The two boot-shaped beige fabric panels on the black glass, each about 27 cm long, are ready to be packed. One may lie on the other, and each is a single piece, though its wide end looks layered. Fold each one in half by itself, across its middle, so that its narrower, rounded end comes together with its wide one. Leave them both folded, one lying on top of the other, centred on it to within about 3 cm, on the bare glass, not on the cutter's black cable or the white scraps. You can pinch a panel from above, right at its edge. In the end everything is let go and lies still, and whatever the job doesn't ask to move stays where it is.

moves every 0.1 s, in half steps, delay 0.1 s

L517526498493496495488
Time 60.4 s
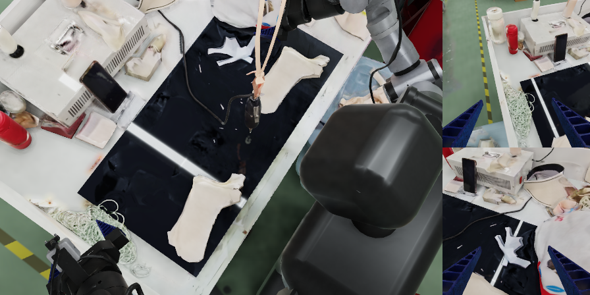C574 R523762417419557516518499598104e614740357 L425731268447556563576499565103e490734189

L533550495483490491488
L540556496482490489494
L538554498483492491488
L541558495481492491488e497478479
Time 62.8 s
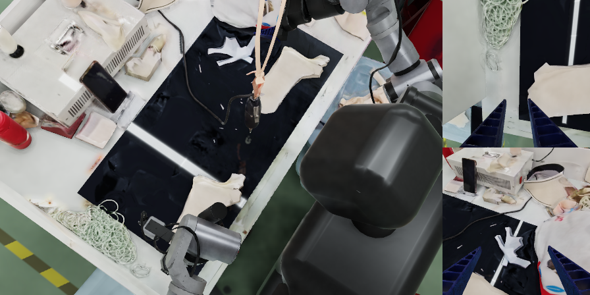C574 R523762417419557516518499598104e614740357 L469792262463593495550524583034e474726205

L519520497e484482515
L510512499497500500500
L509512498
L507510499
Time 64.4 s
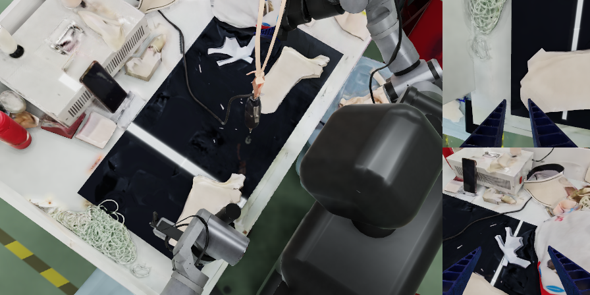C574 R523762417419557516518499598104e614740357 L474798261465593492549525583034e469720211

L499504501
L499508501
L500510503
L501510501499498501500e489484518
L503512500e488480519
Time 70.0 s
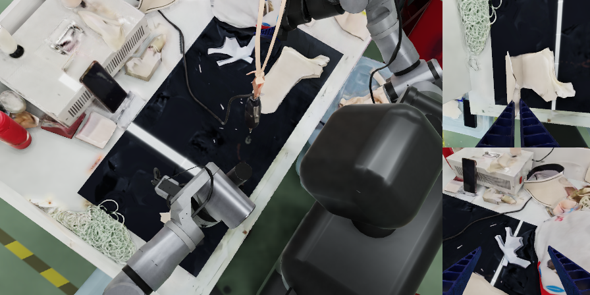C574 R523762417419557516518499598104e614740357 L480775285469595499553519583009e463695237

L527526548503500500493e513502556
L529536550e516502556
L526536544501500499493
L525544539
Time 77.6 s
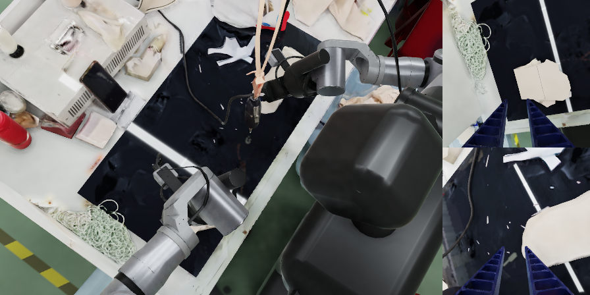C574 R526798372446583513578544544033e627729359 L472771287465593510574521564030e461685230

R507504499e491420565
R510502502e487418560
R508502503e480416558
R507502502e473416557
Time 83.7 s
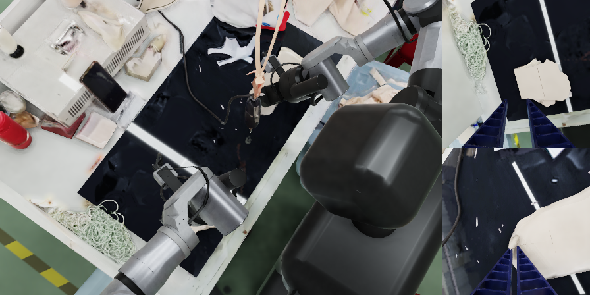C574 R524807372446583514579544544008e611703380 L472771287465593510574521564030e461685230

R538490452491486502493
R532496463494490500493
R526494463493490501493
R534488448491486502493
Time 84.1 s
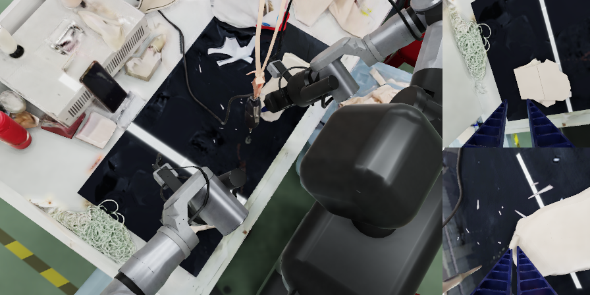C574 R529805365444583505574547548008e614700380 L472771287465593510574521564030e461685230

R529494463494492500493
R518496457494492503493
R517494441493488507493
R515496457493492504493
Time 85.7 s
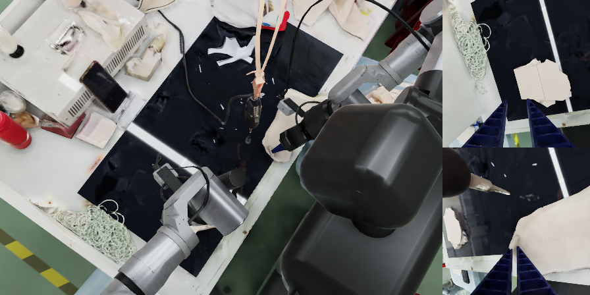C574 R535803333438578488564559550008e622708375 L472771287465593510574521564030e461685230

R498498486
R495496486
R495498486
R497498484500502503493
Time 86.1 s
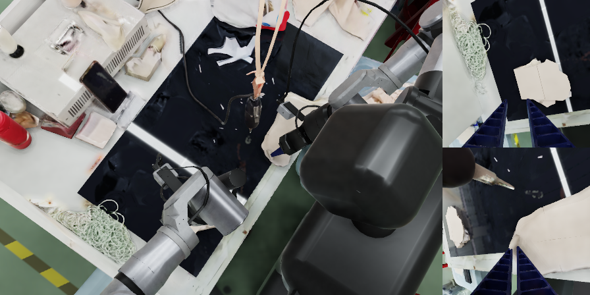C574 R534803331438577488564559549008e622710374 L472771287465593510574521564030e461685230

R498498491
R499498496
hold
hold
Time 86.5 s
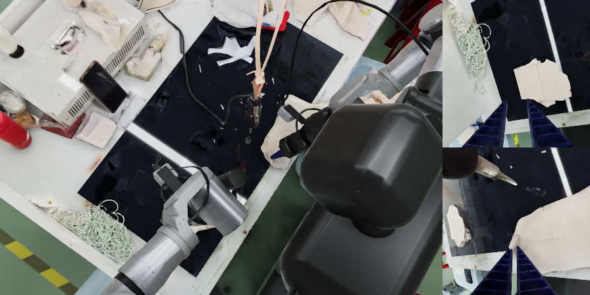C574 R534803330437577489564560549008e623712373 L472771287465593510574521564030e461685230

hold
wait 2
R491498473497502503493
R483496445496506504493
R475496434493510504493
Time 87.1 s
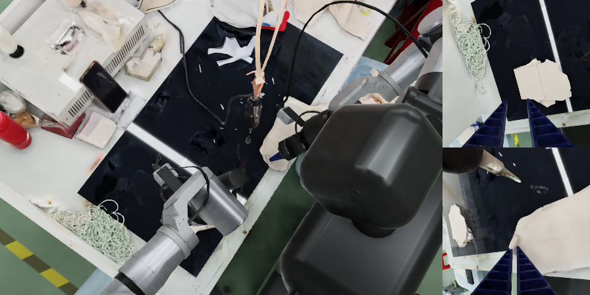C574 R532803324435575489564561547008e622717370 L472771287465593510574521564030e461685230

R471498438494510505493
R462500446496510504493
R457502447496512504493
R451502461498510504493
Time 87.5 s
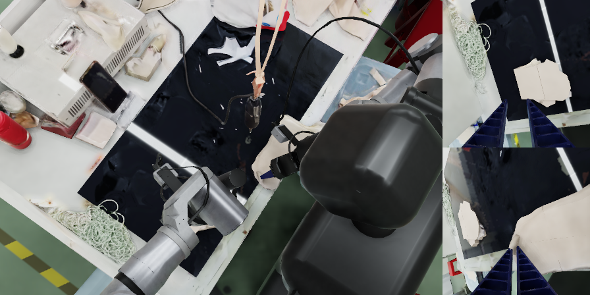C574 R523802313432573492565565539008e620731362 L472771287465593510574521564030e461685230

R460506474500510503493
R464504484501506501493
R482504489
R480502496501502501493
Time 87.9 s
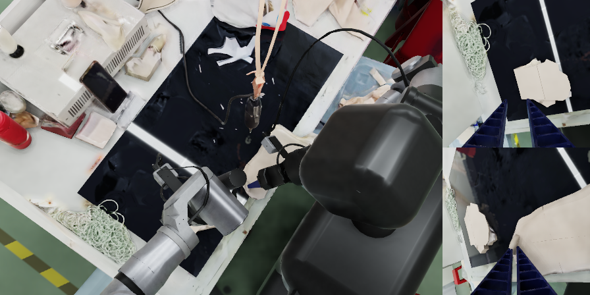C574 R517803308431572495566566536008e615740356 L472771287465593510574521564030e461685230

R479504498
R479504498503500500493
R485504498
R486502496
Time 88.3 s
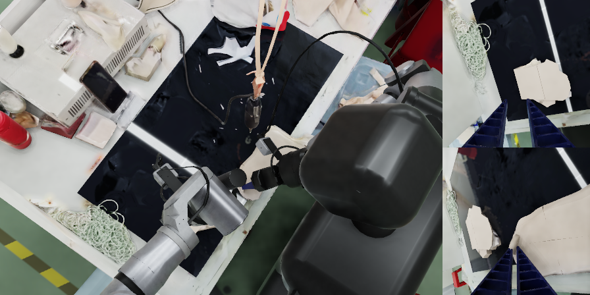C574 R513803308430572497566566536008e612743354 L472771287465593510574521564030e461685230

R487504498503500500493
R487504498
R487502498
R489502499
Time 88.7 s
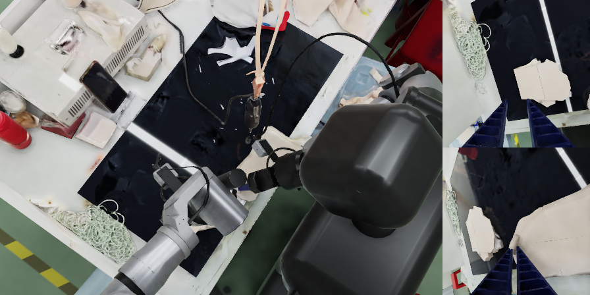C574 R510804307430572498566566536008e610744353 L472771287465593510574521564030e461685230

R494502500501502499521
R499500501501502499521
R499500499501500501515
hold
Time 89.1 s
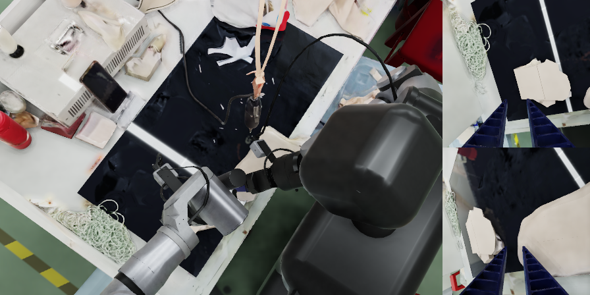C574 R509804308430572499567565536027e609745352 L472771287465593510574521564030e461685230

hold
hold
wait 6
R526488511493506495500
R551476521486514494500
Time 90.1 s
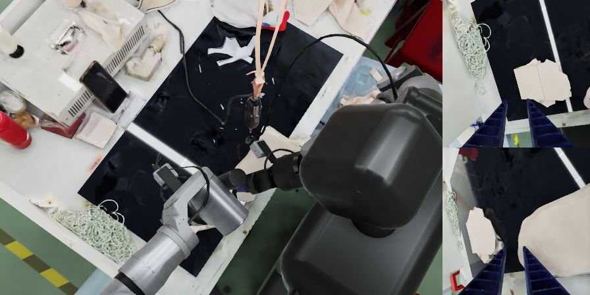C574 R512803307431573499568565533028e611744353 L472771287465593510574521564030e461685230

R548476524490514495500
R547486528490510495500
R552492539489510494500
R545494538492510494500
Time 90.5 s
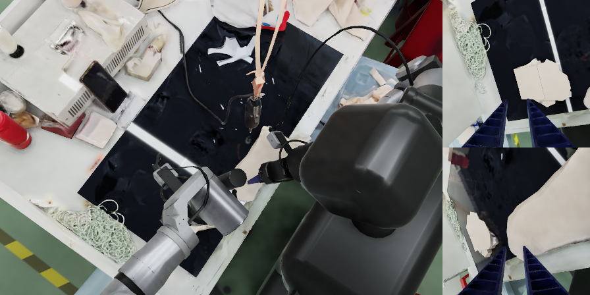C574 R523800314434576498574564521028e620736358 L472771287465593510574521564030e462686232

R538492542496504496500 L521512511499502501500
R540494553497500494500 L542526519496506501500
R533496551 L540526518494508500500
R529492552499500499500 L537524517496506498500
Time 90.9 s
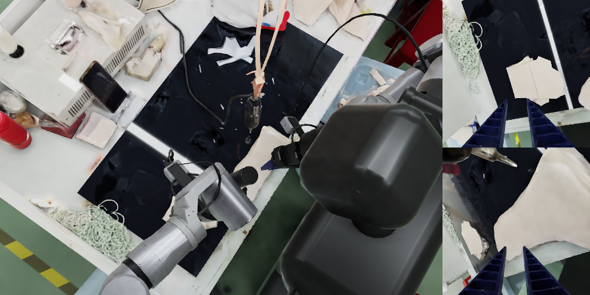C574 R531799323437578498576562518028e626723365 L479774290466593509576522561030e463689238

R531492558497500497500 L541528522494506500500
R526494555 L537526517494506500500
R520492558 L536526516494506500500
R521488565 L542530519494506500500
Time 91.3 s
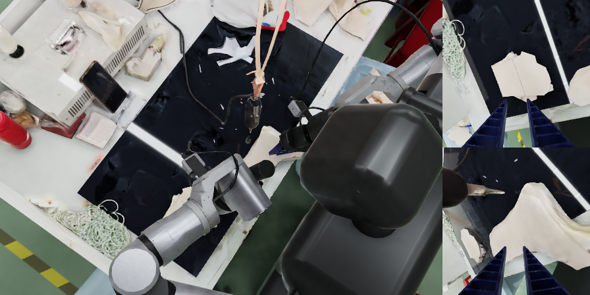C574 R536797334438578496577562517028e629709370 L487780294467594507579524556030e466694248

R518490562 L537526517497506500500
R518490559501500499507 L532530517497504500500
R519488566501502499507 L536536519497504500500e527516548
R517490560 L532532517e525512542
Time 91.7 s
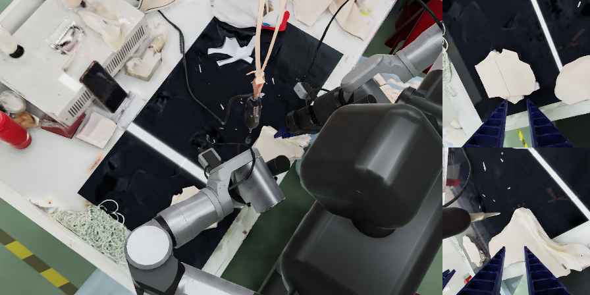C574 R540795346438578497577562516034e629695373 L496786298468594506582524552030e470698257

R511484557501500499506 L529532520499502501500
R508478560500498500506 L530536521
R504480558 L530534518497500500500
R504490534 L515520511
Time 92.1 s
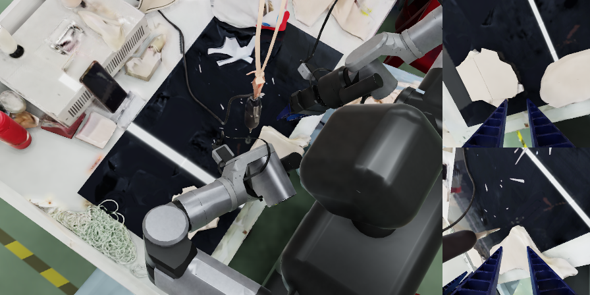C574 R542791357438578496577562517039e627685375 L503793302467594506582526551030e475702264

R503490527503500500506 L512516508
R501490528503500500506 L514518509500502500500
R503490530 L515518508
R502490523 L511514506
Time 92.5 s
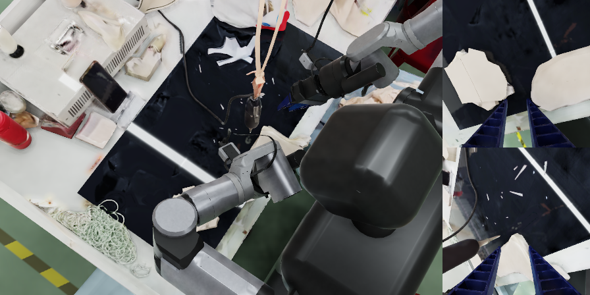C574 R542790363438578497577561517045e626681375 L506796304467594506583526550030e478705268

R502492520 L510512505
R501494518 L507510505
R501496516 L506508503
R499494511 L504508504
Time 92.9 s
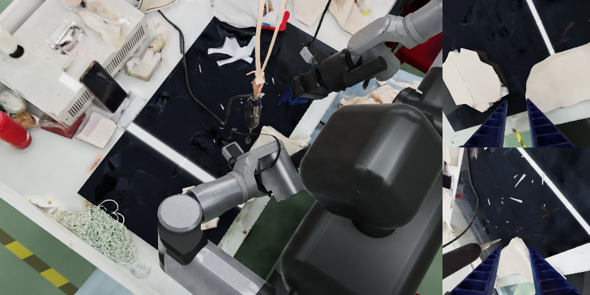C574 R543789366438579497577561517045e625678375 L507798305467594506583526550030e480707269

R499494511 L504508504
R501496513 L506508503
R499496511 L506506503
R500496506 L501504501
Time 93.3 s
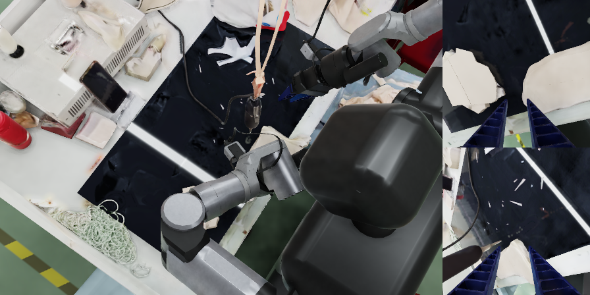C574 R543788368438579497577561517045e625677375 L509799306467594506583526550030e481707270

R498496504
hold
hold
hold
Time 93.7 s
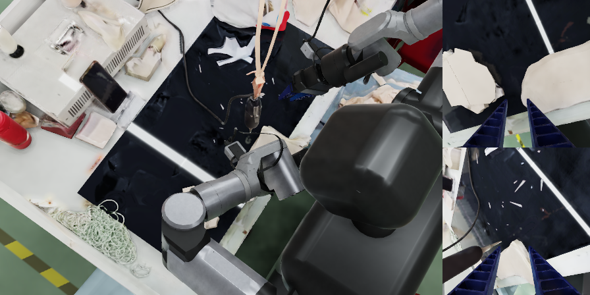C574 R543788368438579497577561517045e625677375 L509799306467594506583526550030e482708270

L500506500497500500500
L501508501
L501510501
L500506500
L500508500
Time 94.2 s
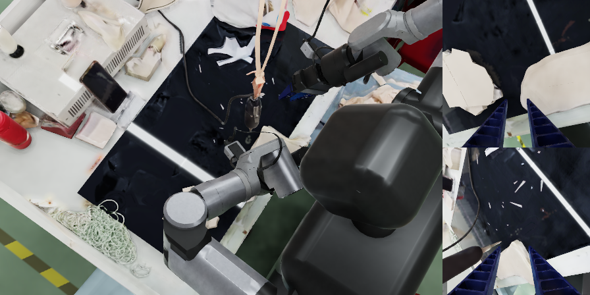C574 R543788368438579497577561517045e625677375 L508801306467594504583526550030e482709270

L501510501
L503510500
L501506501
L501506501
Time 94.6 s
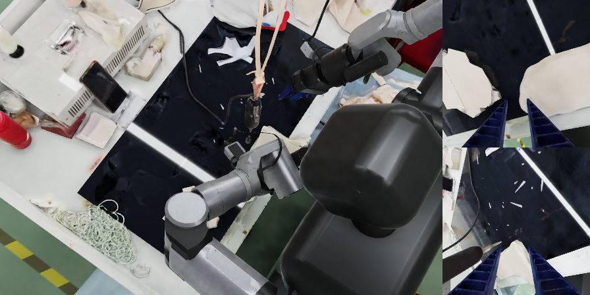C574 R543788368438579497577561517045e625677375 L509803306467594504583526550030e483710270

L501510501
L501512501
L500506500
L500506500
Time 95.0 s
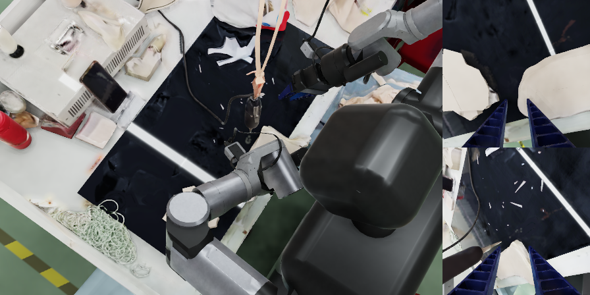C574 R543788368438579497577561517045e625677375 L509804306467594504583526550030e483711271

L501508499
L501510499
L501508501
L501508501e500516492
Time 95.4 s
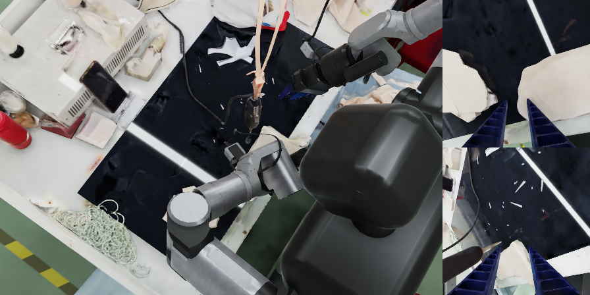C574 R543788368438579497577561517045e625677375 L509806306467594504583526550030e483712270

L500500500
L500500500
hold
hold
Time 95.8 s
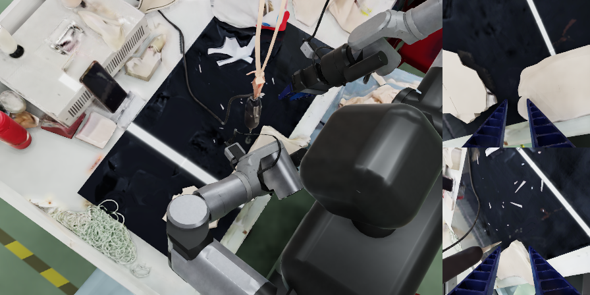C574 R543788368438579497577561517045e625677375 L509806306467594505583526550030e483713270

L500502500500502500470
L500504500500502500470
L497504497500500500484
L500504500500500500493
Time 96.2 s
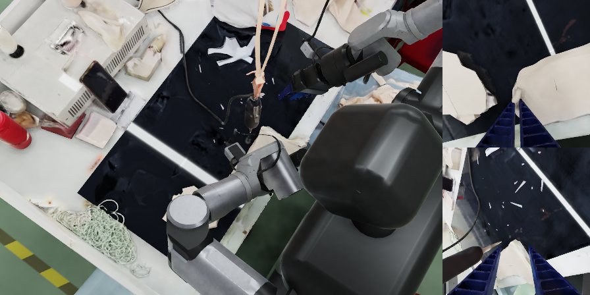C574 R543788368438579497577561517045e625677375 L508806307467594505583526549008e483713270

L500504500500500500493
L499504499500500500493
hold
hold
hold
hold
L500500500
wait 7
L500478497496496487493
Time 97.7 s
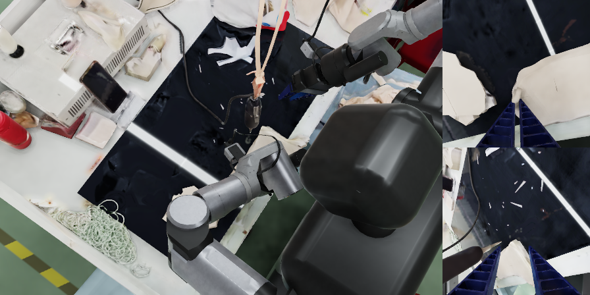C574 R543788368438579497577561517045e625677375 L508807307467594505583526549008e482712268

L499456493493492471493
L494440500493490469493
L496438501494490470493
L497430503499484472493
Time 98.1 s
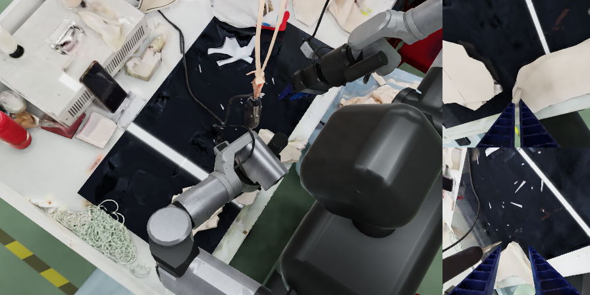C574 R543788368438579497577561517045e625677375 L508796304489599497584511554008e475707262

L494422500500476476493
L496416501502478479493e474482459
L496416501502480479493e476484462
L501418501502484485493
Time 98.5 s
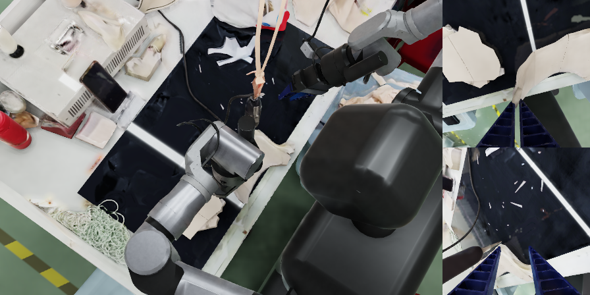C574 R543788368438579497577561517045e625677375 L508780303508600496574497567008e469701254

L498416507503488494493
L501414510503490497493
L501414510503490497493
L504414510503492497493
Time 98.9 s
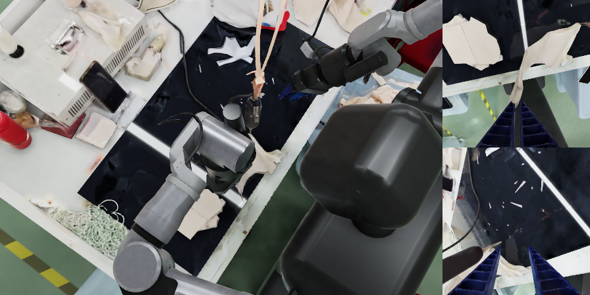C574 R543788368438579497577561517045e625677375 L508762305512599498567493574008e467694252

L502414511501494499493
L501416513503494500493e505434506
L502416514503494500493e507428505
L495416513
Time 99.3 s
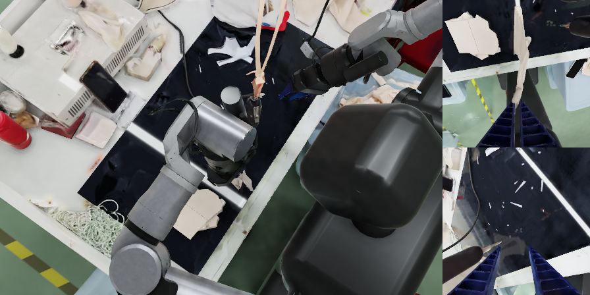C574 R543788368438579497577561517045e625677375 L510745306514599499564492577008e468683253

L489416512501496501493
L467430517501492501493
L445444520501490501493e508450488
L450466516501490501493e505456485
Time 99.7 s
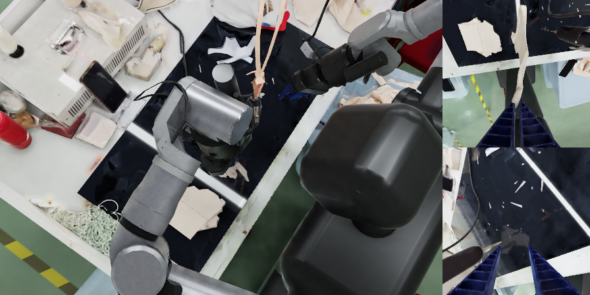C574 R543788368438579497577561517045e625677375 L503730309514599499561492579008e469675253

L463484512501492501493
L476494506
L479494503500496500493
L484496503e505474490
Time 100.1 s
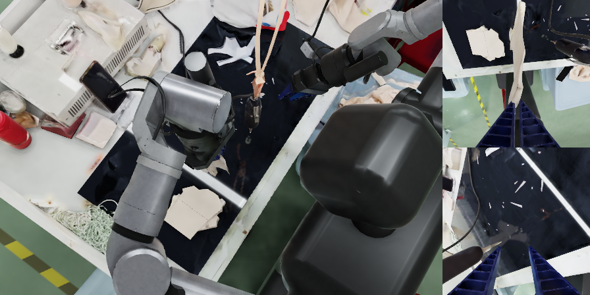C574 R543788368438579497577561517045e625677375 L497728311514599501557491582008e470670251

L486496502e508468490
L484494503
L489496502501498501493
L491496502
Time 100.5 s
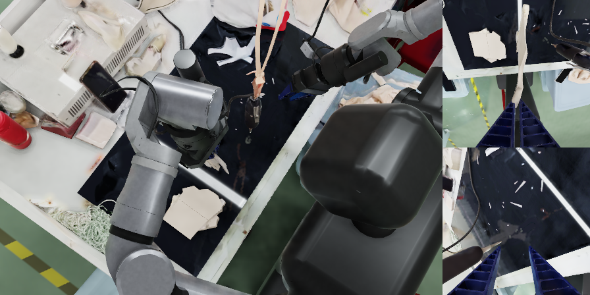C574 R543788368438579497577561517045e625677375 L495727311514599501556492582008e471667250

L490496504
L491498502500498500493
L496498501e506484497
Le506484497
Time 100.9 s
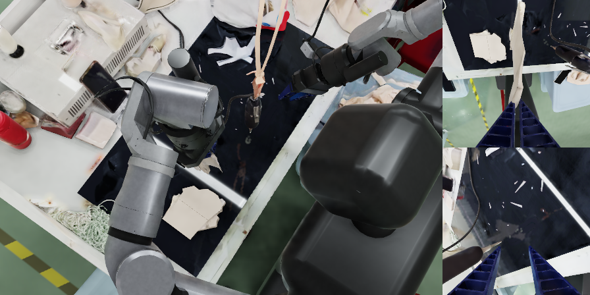C574 R543788368438579497577561517045e625677375 L494727312515599501555491583008e471666250

hold
hold
hold
hold
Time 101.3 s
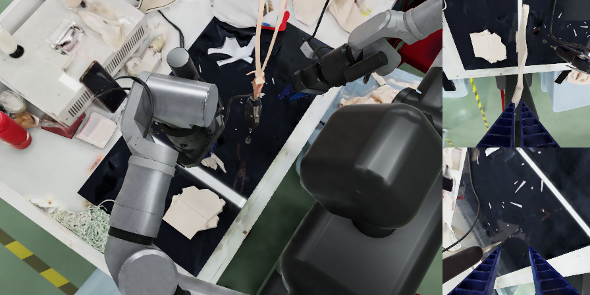C574 R543788368438579497577561517045e625677375 L493727312514599501555491583008e471665250

hold
hold
hold
hold
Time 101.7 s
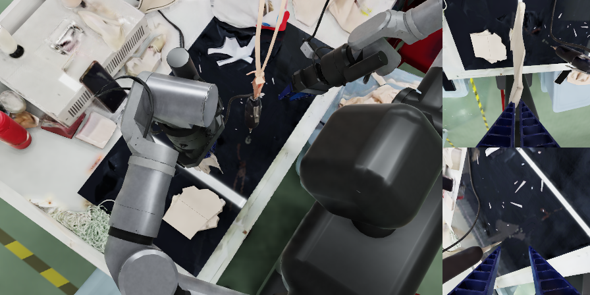C574 R543788368438579497577561517045e625677375 L493727312514599501555491583008e471665250

hold
hold
hold
hold
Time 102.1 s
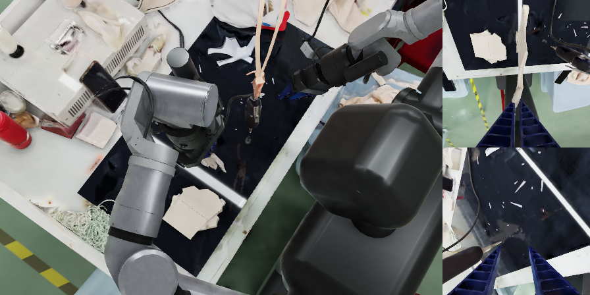C574 R543788368438579497577561517045e625677375 L493727312514599501555491583008e471665250

hold
hold
hold
hold
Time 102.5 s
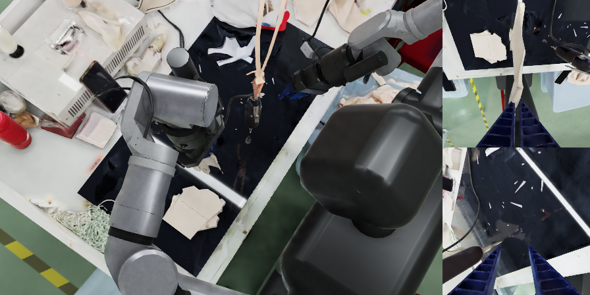C574 R543788368438579497577561517045e625677375 L493727312514599501555491583008e471665250

hold
hold
hold
hold
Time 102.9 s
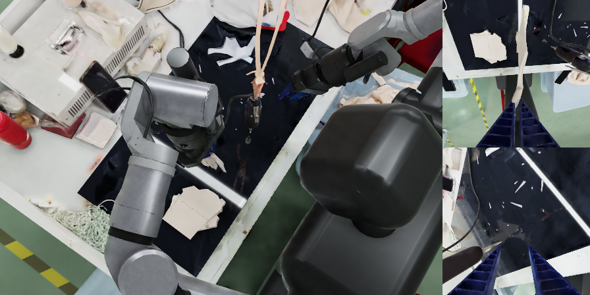C574 R543788368438579497577561517045e625677375 L493727312514599501555491583008e471665250

hold
hold
hold
hold
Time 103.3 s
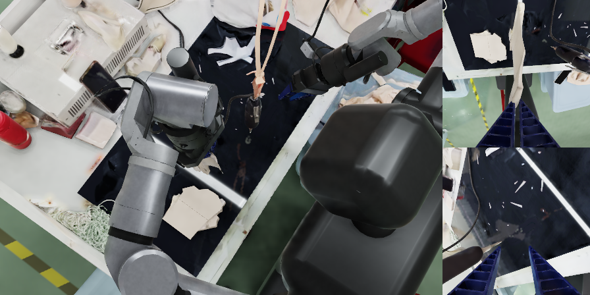C574 R543788368438579497577561517045e625677375 L493727312514599501555491583008e471665250

hold
hold
hold
hold
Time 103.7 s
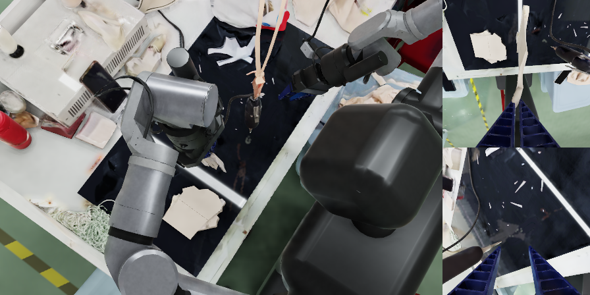C574 R543788368438579497577561517045e625677375 L493727312514599501555491583008e471665250

hold
hold
hold
hold
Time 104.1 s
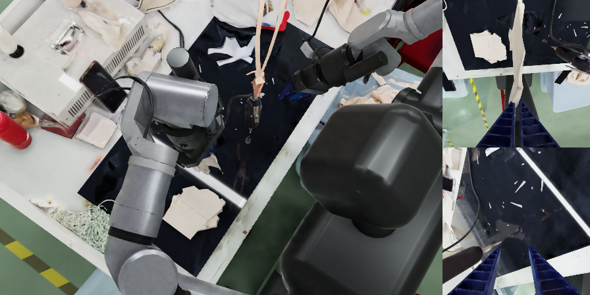C574 R543788368438579497577561517045e625677375 L493727312514599501555491583008e471665250

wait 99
L500500500495492491494
L503500500488484481494
L500502500486480478494
L499502501487480477494
L499502501487480477494
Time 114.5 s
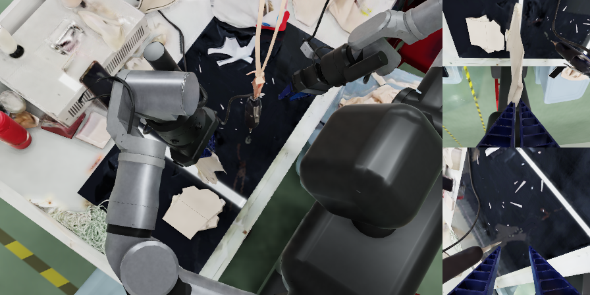C574 R543788368438579497577561517045e625677375 L494726312529596495543491590008e472667253

L500502500487480477494e506508516
L501502501487480477494e506506516
L497500503487480480494
L499502501492490488494
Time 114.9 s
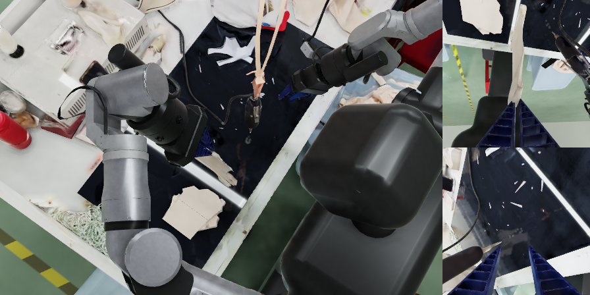C574 R543788368438579497577561517045e625677375 L494726312546589492529494596008e472670256

L497502500
hold
hold
hold
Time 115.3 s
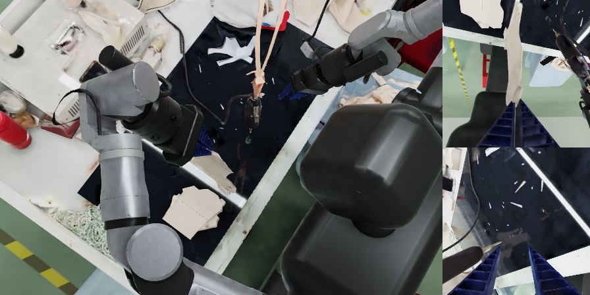C574 R543788368438579497577561517045e625677375 L494726312547588492527495596008e472671257

hold
hold
hold
hold
